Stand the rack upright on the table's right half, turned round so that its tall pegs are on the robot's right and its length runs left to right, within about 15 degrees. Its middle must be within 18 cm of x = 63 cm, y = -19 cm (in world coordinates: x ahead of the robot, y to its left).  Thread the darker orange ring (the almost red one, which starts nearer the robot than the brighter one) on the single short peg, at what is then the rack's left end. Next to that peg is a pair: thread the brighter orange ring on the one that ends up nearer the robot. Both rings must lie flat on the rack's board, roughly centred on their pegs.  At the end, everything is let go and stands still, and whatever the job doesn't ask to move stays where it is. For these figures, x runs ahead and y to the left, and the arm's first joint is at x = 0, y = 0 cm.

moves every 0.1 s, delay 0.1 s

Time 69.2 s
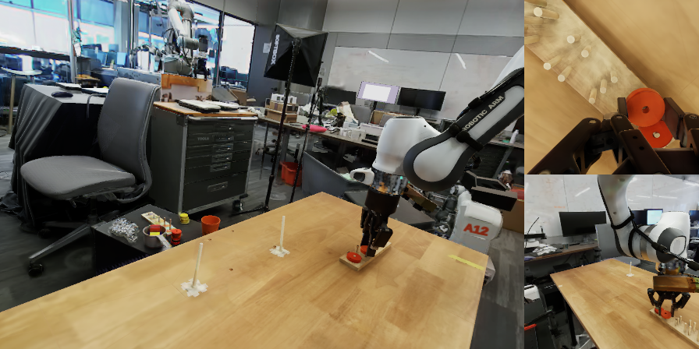C518 R584599417500600499501499400036e648453360

R500498502
R500495501
R501494500
R501495499
R501495498
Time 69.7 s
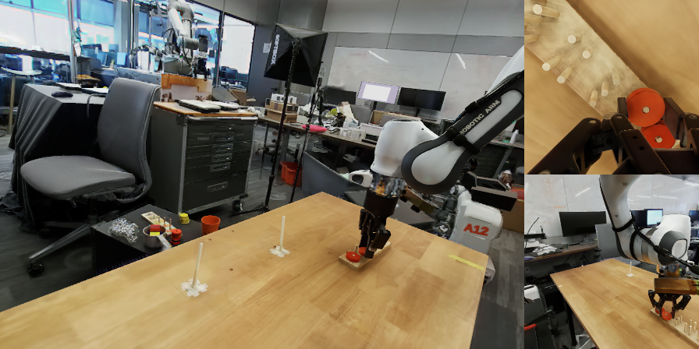C518 R583599418500600500501500400036e648454361

R501495498
R501495498
R502496497
R502498497
R503499496
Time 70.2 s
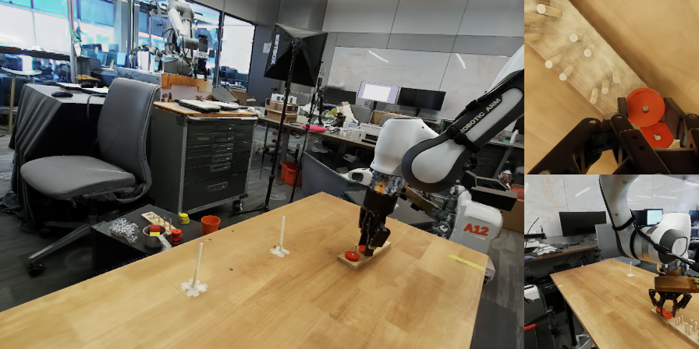C518 R583598419500600501500501400036e648454361

R503500496
R502500496
R502500497
R501500498
hold
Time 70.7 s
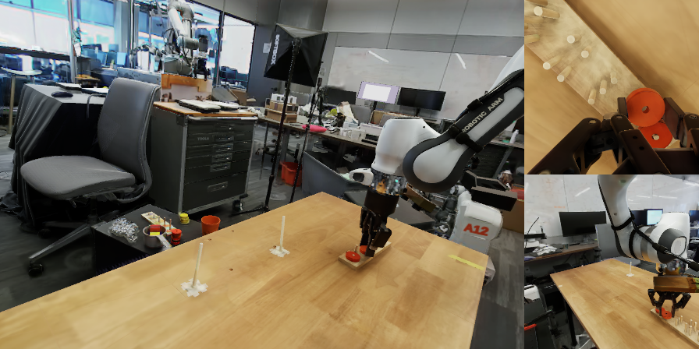C518 R584598418500600500501500400036e648454360

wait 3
R500503500
R500505501
R499508501
R499510502
R499512502
R498514503
R498513503
R498512504
R498510506500500500514
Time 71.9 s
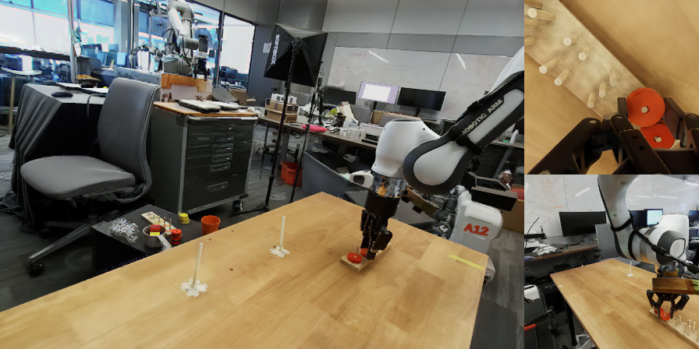C518 R584600417500600499500499400036e648454361

R497509506501500500514
R497508507501500500514
R497508507501500500509
R497507507
R496506507
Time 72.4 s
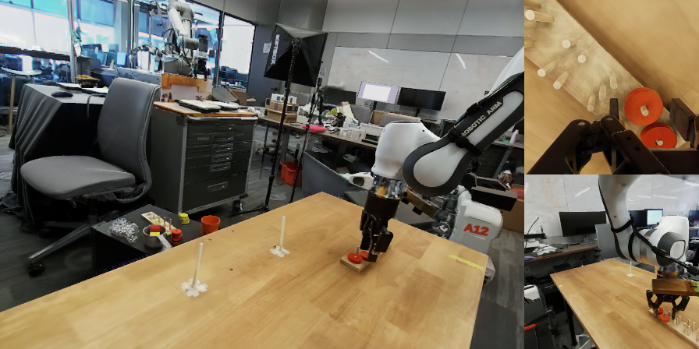C518 R584601417501600499500499400049e647455361

R496504505
R496502503
R498500502
hold
hold
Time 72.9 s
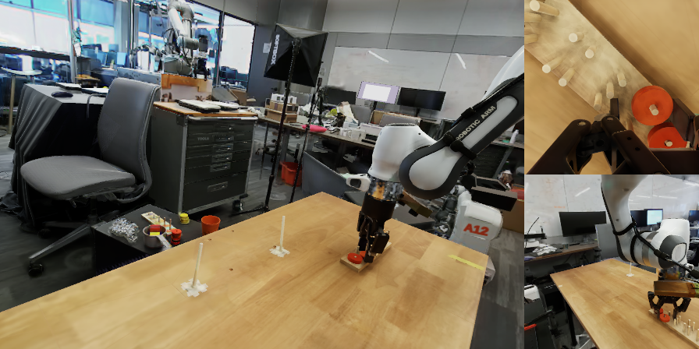C518 R583602418500600500500500400049e646456362

hold
R501490499
R502482498
R503463497
R504446495
R506432491
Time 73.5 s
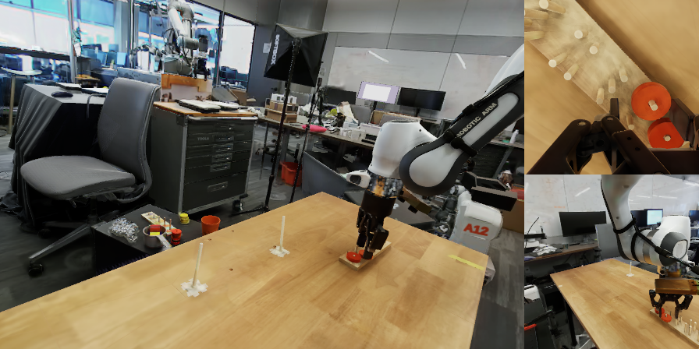C518 R582597421500600502500502400049e647453360

R509426486
R512436483497499499500
R513449481496498499500
R513470481496498499500
R512485482496498499500
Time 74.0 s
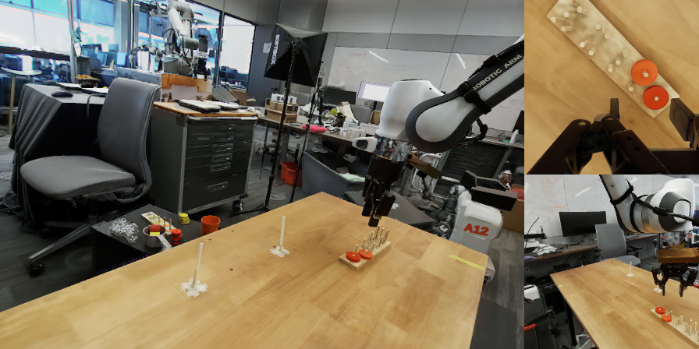C518 R582576421500600504498504400049e651444352

R510495483496498500500
R508498484495498500500
R507497486496498500500
R506496487496497500500
R506495489497498500500
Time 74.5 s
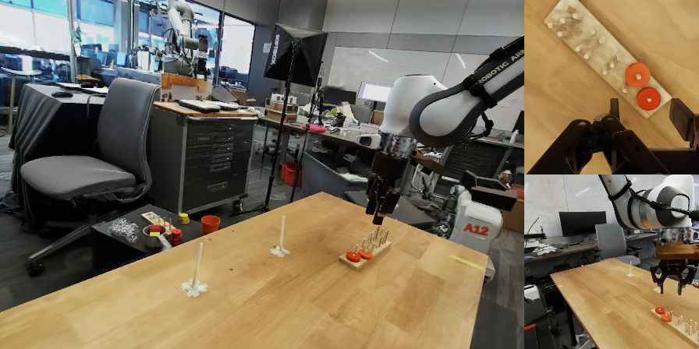C518 R583575419500600501499501400049e652442350

R505495492
R503496496
R501498498
hold
hold
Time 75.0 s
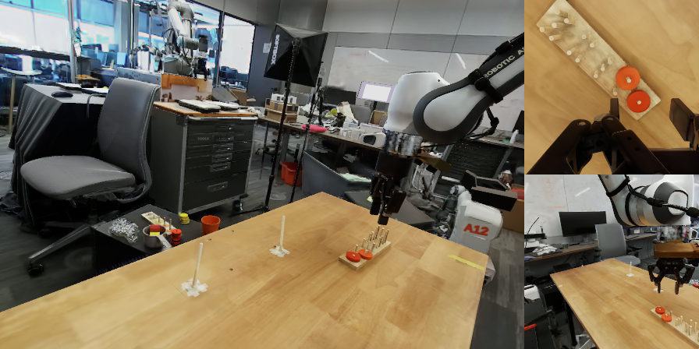C518 R584574417500600500500500400049e653440348

hold
R499501501
R499501501
R499501501
R499501501
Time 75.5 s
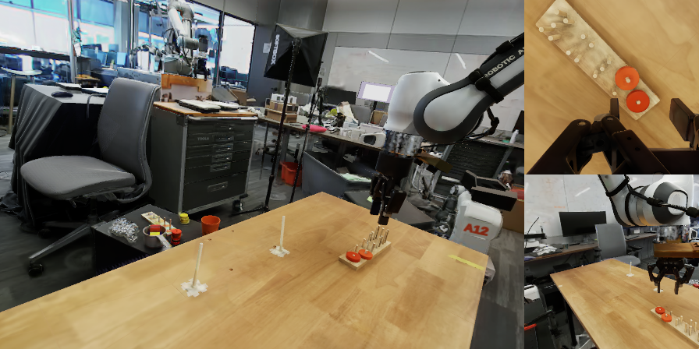C518 R584574417500600500500500400049e653440348

R499501501
R499501501
R499501501
R499501501
R499501501
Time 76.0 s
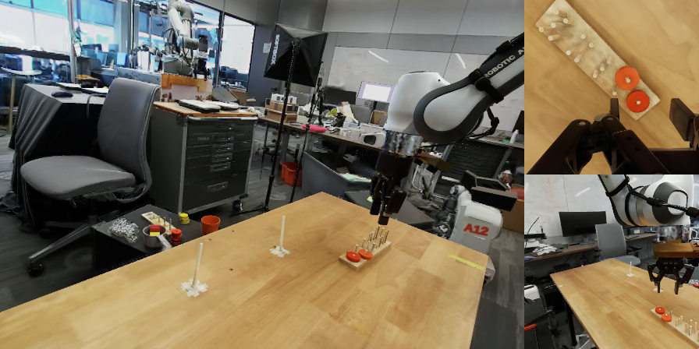C518 R584574417500600500500500400049e653440348

R499501501
R499501501
R499501501
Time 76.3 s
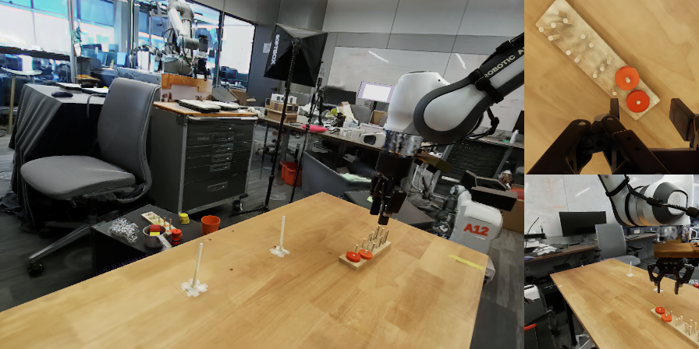C518 R584574417500600500500500400049e653440348

R499501501
R499501501
R499501501
R499501501
done
